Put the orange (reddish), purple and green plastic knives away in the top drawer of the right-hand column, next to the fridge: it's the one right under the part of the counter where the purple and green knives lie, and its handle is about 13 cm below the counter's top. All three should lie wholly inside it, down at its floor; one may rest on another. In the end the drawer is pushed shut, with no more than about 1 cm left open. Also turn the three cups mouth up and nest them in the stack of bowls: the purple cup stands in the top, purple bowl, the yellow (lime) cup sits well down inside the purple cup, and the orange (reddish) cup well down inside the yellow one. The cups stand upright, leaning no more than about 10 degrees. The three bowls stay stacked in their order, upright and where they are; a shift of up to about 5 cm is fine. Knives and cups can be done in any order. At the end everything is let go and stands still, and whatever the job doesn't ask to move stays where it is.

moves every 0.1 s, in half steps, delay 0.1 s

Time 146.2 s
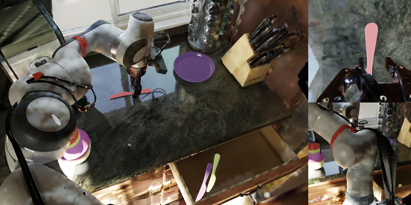C553 R475698411487599494519496402048e440605307

R500518513507498503500
R500516513507498503500
R500512515509498504500
R498510514509498504500
R498508514509498504500
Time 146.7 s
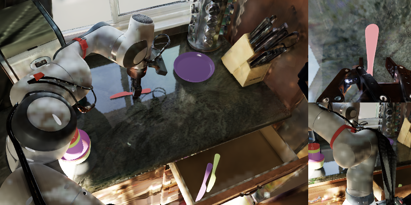C553 R475700412486599494518496402048e440606308

R500508509505498503500
R501506503
hold
hold
R500502496
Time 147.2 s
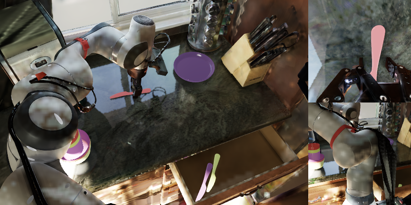C553 R475701414485599497519500402048e440606308

R500500496
R500500496500500500460
R500500496500500500460
R498500495500500500460
R496502494500500500466
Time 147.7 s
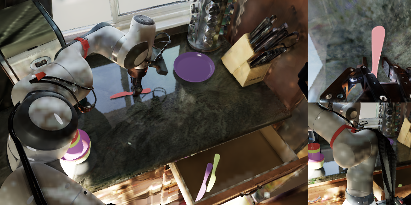C553 R476700414485599497519500402030e440606308

R496504494500500500476
R495504496500500500486
R495492496500500500486
R495478496500500500486
R495456496
R495434496
R495436496
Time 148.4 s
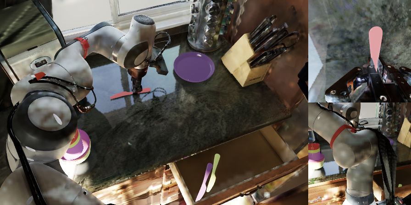C553 R476699414486599498519501402015e440605308

R495446491
R496460485
R498470481493500501490
R499474482493500501490
R499474484493500501490
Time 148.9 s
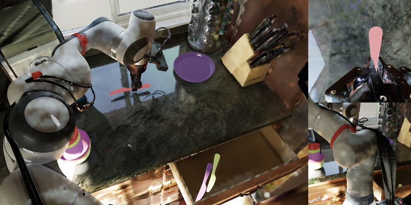C553 R475695415485599499520502402015e440603307

R497476488
R496480494
R496488498
hold
hold
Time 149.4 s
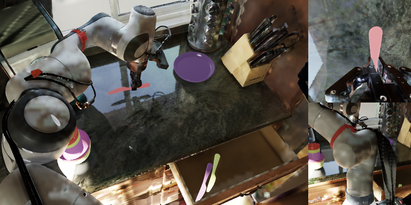C553 R475691413484599497520500402015e441601306

R499506502
R499506502
R501506503
R501506503
R501506503
R503506503
R503506503
R503504503
R503504503
R503504503
R503502503
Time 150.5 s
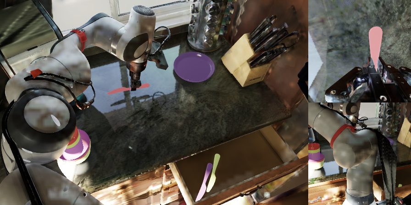C553 R475691413484599497519500402015e441601306

R503500503
R502500505
R502498505
R502498505
R507498499500506500490
R512500492500512500490
R526500477500526500490
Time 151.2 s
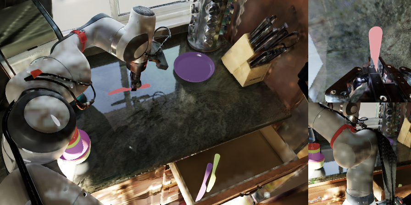C553 R475692413485599496518499402015e441601306

R538500460497538501490
R549500446497548501490
R552498436498552504490
R547496431500556504490
R543496430501558507490
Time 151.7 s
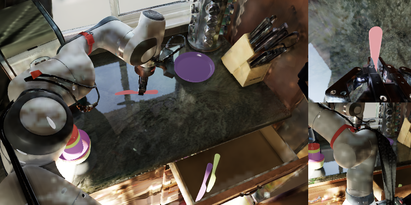C553 R484692407485599496494495400015e440601305

R541496429501558507490
R540496428503558508490
R541494431503558508490
R539494430503558508490
R539494430502560510490
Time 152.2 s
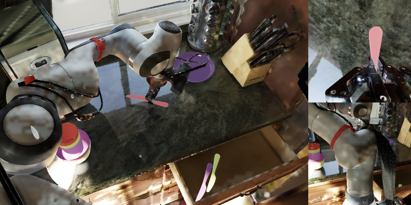C553 R495693395485599499460493409015e437599301

R539494430502560510490
R540494432503560508490
R540492432503558508490
R539492434503558508490
R539494434503558508490
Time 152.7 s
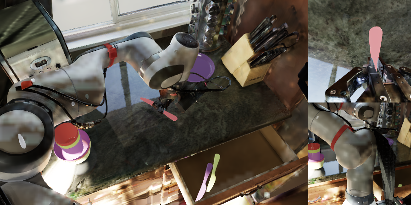C553 R505693384484599502430490429015e436598298

R539494434503558508490
R542496433504558506490
R542494433504560506490
R541496435504560506490
R541496435504558506490
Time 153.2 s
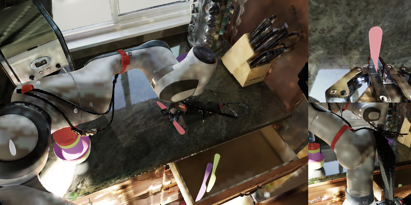C553 R515693373484598506410488459015e435597297

R543496436502558505490
R545496435503558503490
R547496436503558503490
R549496437503558503490
R549498437501558503490
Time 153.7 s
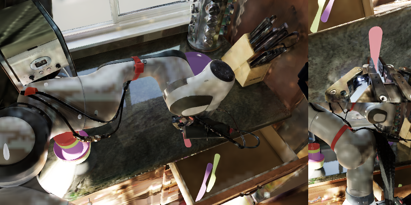C553 R525693362484598509401485494015e435596296

R551498437502560501490
R554498439502560501490
R557498438502558501490
R558498436502558501490
R558498436500558500490
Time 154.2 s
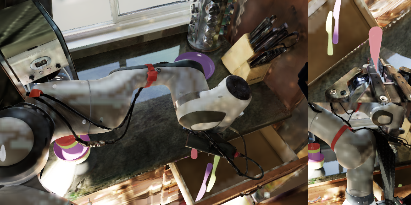C553 R534693351487598512406484529015e436596297

R558498436500558500490
R557498438500558500490
R557498438500558500490
R557500438502556501490
R556502440502556501490
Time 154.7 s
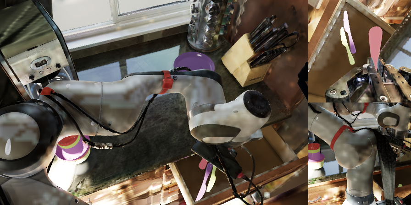C553 R544693340490599512422485561015e439597301

R553522452503540499490
R551538466503526497490
R542564486506504496490
R536584499507486494490
R527580508507478494490
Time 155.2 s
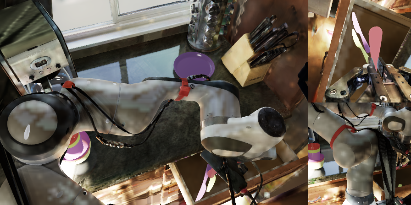C553 R553698333493599514435485575015e444599308

R526580514507472494490
R528580520510468493490
R528576521510468493490
R530580520510466493490
R532582521508464493490
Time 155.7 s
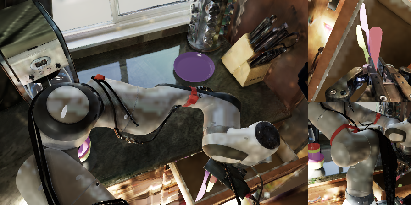C553 R557714336492598516423484562015e451604316

R531574519506466492490
R534576522507464490490
R537578526508460488490
R533562519508468488490
R534558518505468489490
